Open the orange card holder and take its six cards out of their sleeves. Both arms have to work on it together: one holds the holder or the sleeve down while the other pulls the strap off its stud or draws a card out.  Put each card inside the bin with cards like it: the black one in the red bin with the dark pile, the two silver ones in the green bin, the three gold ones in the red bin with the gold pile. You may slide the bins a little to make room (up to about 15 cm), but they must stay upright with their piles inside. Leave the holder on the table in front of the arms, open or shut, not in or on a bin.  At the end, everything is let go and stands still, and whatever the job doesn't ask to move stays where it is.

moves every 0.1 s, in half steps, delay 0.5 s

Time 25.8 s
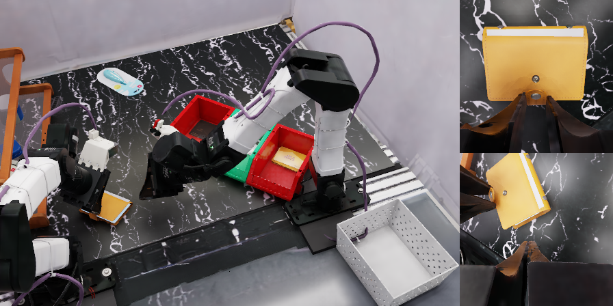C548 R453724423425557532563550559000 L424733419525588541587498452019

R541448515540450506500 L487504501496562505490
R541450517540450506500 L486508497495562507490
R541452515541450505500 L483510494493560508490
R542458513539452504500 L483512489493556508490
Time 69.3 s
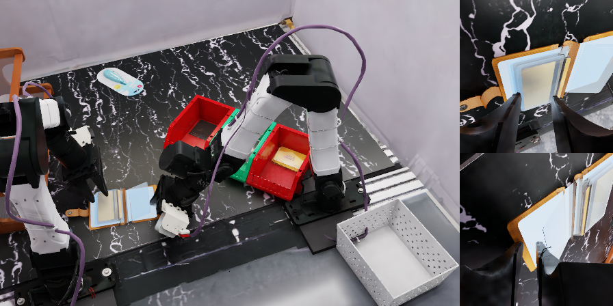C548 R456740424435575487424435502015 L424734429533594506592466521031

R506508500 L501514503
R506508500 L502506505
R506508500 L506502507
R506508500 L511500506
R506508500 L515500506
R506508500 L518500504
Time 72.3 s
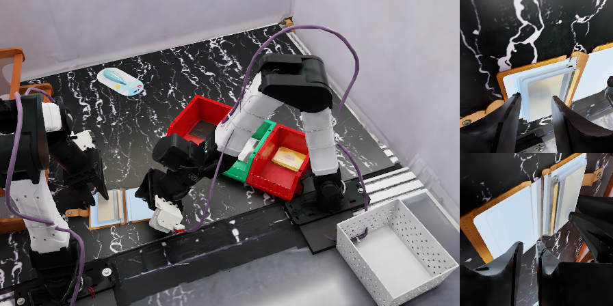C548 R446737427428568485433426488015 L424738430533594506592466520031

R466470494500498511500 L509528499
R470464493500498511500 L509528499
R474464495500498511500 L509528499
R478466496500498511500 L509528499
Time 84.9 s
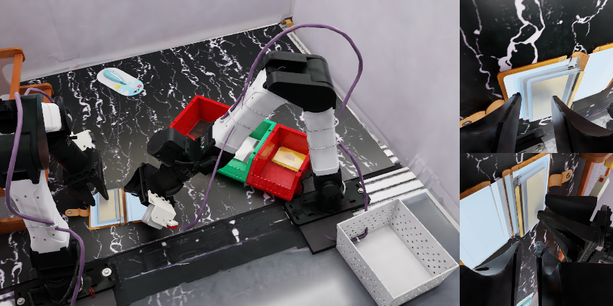C548 R442730425425564484438423485015 L424738430533594506592466520031

R494522498 L509528499
R499516497 L509526499
R501506498 L509528499
L509528499
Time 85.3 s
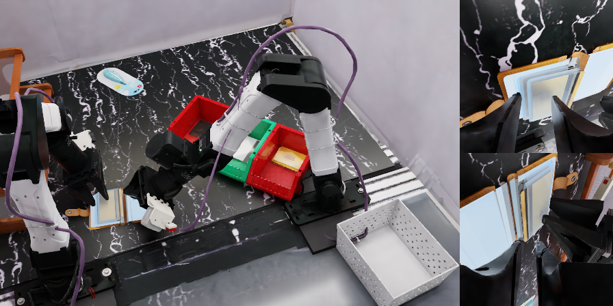C548 R441731425424564484438423485015 L424738430533594506592466520031

L509528499
L509526499
L509528499
R493506497 L509528499
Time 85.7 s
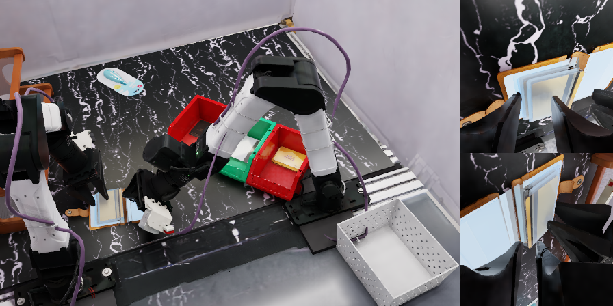C548 R440734425425565484437424486015 L424738430533594506592466520031

R486510497 L509528499
R484514496 L509528499
R485516499 L509526499
R487514500 L509528499
R486512497 L509528499
R484512496 L509526499
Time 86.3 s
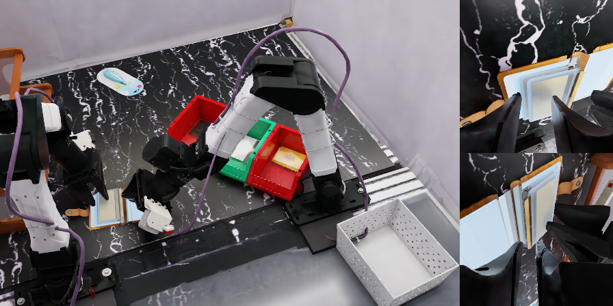C548 R440734425425564483437424486015 L424738430533594506592466520031

R490510498 L509528499
R494506498 L509528499
L509528499
L509526499
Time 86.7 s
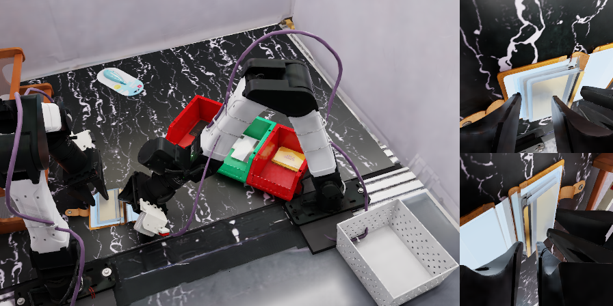C548 R437736425426565483437424486015 L424738430533594506592466520031

L509528499
L509526499
L509528499
L509526499
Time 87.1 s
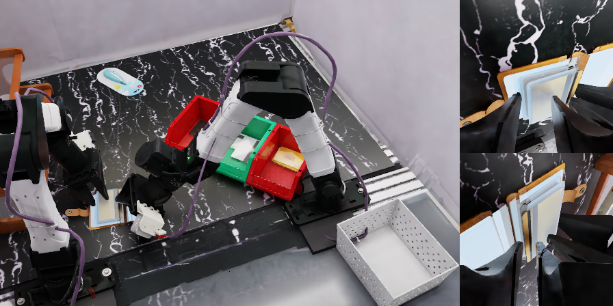C548 R436737424426565483437424487015 L424738430533594506592466520031

L509526499
L509526499
L509528499
L509528499
R501500503500502500495 L509528499
R503502503500502500495 L509526499
R503502503500502500495 L509526499
R501500503500500500495 L509528499
R501500503500500500495 L509528499
R502500501500500500495 L509528499
R509500503 L509528499
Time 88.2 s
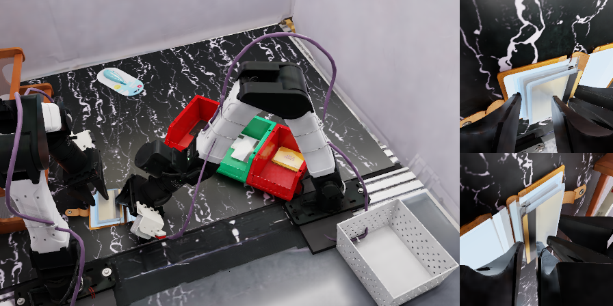C548 R436738424426565484437424487012 L424738430533594506592466520031

R516500504 L509528499
R521500506 L509526499
R528500506500500500507 L509526499
R530500505 L509528499
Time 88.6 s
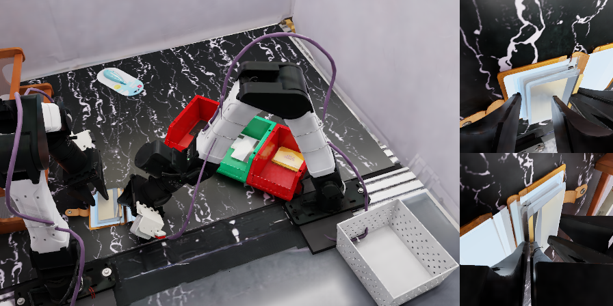C548 R436738424426565484436424487003 L424738430533594506592466520031

R533498504 L509528499
R537498505 L509526499
R537498505 L509526499
R534498506 L509526499
R526496505 L509528499
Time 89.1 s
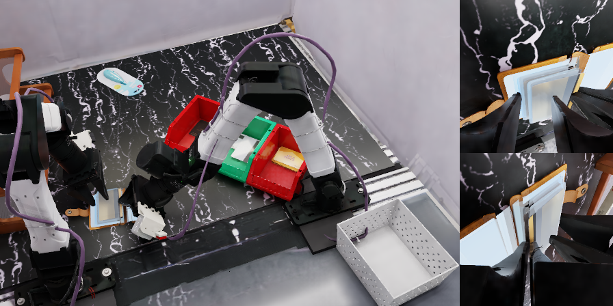C548 R436738424425564484438423487003 L424738430533594506592466520031

R524496505 L509528499
R521496506 L509526499
R522496504 L509526499
R519496505 L509526499
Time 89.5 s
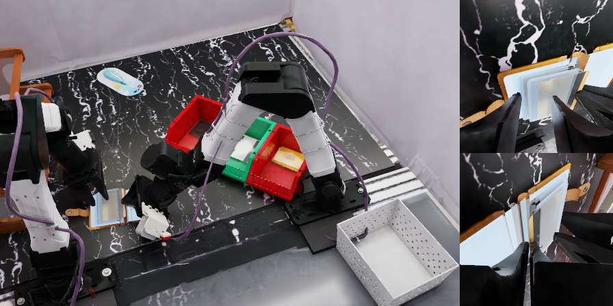C548 R438738424424563484438423487003 L424738430533594506592466520031

R514498503 L509526499
R506500502 L509528499
L509528499
L509526499
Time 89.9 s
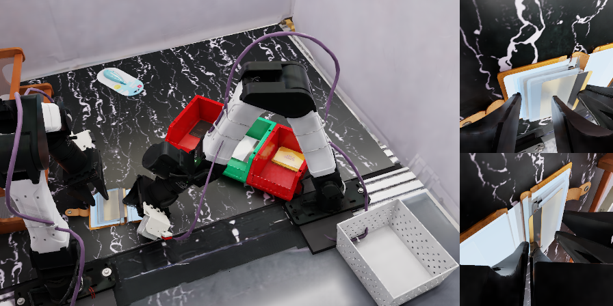C548 R440738425425564484438423487003 L424738430533594506592466520031

L509526499
R501502498500498500514 L509528499
R499502497500498500509 L509526499
R499502497500498500507 L509526499
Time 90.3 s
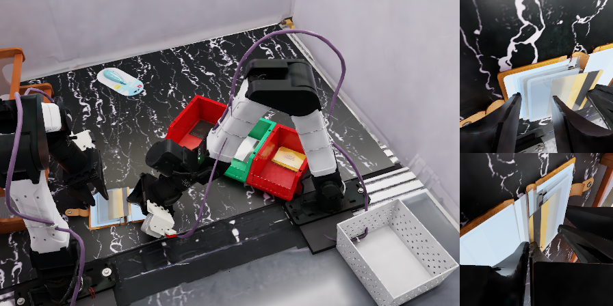C548 R441738425425565484437424487003 L424738430533594506592466520031

L509528499
L509528499
L509526499
L509526499
R494500500 L509528499
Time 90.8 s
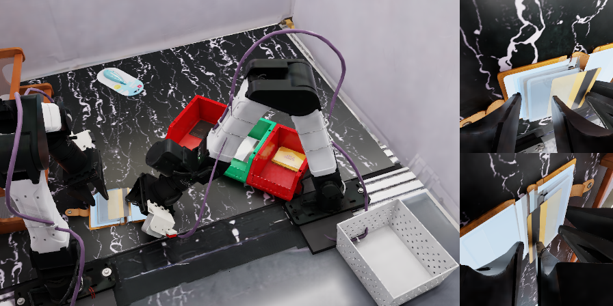C548 R442738425426565484437424486012 L424738430533594506592466520031

R490500498 L509528499
R484500498 L509526499
R480500497 L509526499
R480500497 L509526499
R480500497 L509528499
R486504497 L509528499
R486506497 L509528499
R486506497 L509526499
R486506497 L509526499
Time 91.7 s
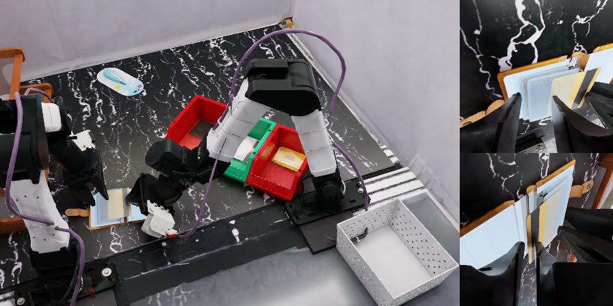C548 R441737425425564483437424486012 L424738430533594506592466520031

R488506498 L509528499
R494504498 L509526499
L509526499
L509528499
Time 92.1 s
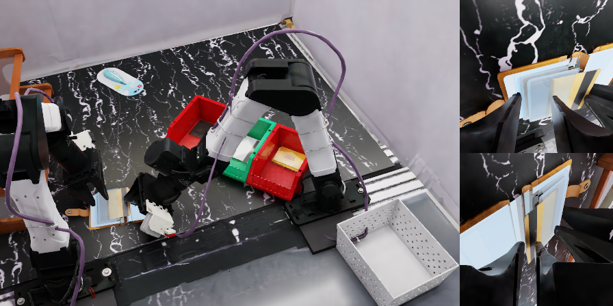C548 R440737425425564483437424486012 L424738430533594506592466520031

L509528499
R500500500500502500488 L509528499
R500500500500502500488 L509526499
R499500502500502500494 L509526499
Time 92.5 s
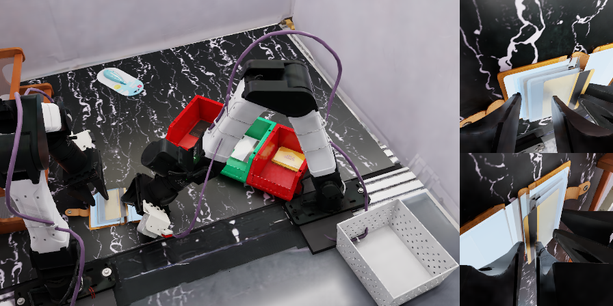C548 R439737425425565483437424486012 L424738430533594506592466520031

L509526499
L509528499
L509526499
L509526499
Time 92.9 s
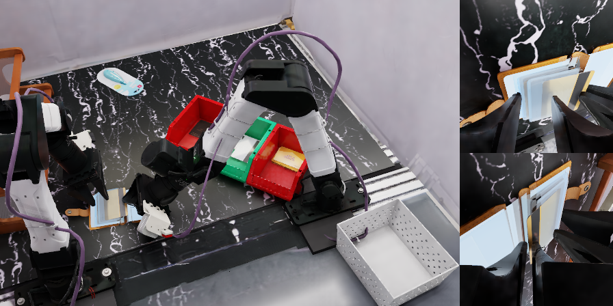C548 R439738425426565483437424486002 L424738430533594506592466520031

L509526499
R517498506 L509526499
R533496508 L509528499
R559486513 L509526499
R582474514 L509526499
R587440518501502498499 L509528499
R576410520501504498499 L509526499
R573406523498512495499 L509526499
R584426527496522488499 L509526499
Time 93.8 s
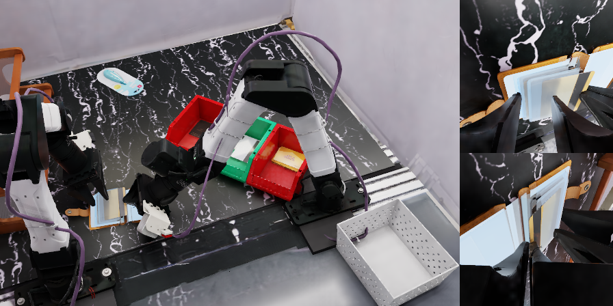C548 R440738425425564484437423487002 L424738430533594506592466520031

R589468529495526479499 L509528499
R601496533493532472499 L509526499
R609504534494536470500 L509526499
R602504529495532473499 L509526499
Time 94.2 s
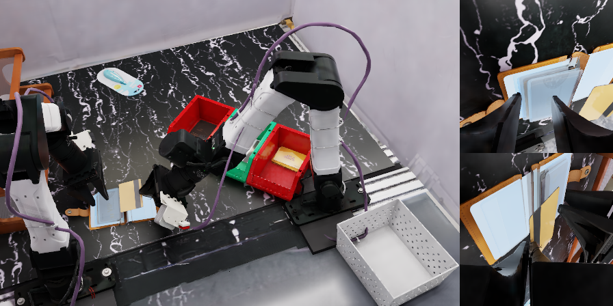C548 R450725427424563485438422488002 L424738430533594506592466520031

R606496531495534474499 L509526499
R608498530493536472500 L509528499
R601502527495532473500 L509526499
R601492527495534474500 L509526499
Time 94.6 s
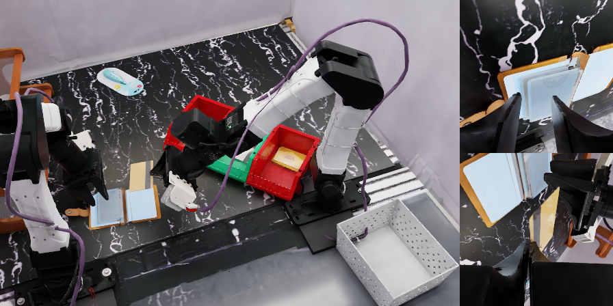C548 R460717431426567493433426499002 L424738430533594506592466520031

R600484529494536476500 L509526499
R588478526495532479500 L509526499
R590472527494534481500 L509526499
R596476529495534479500 L509528499
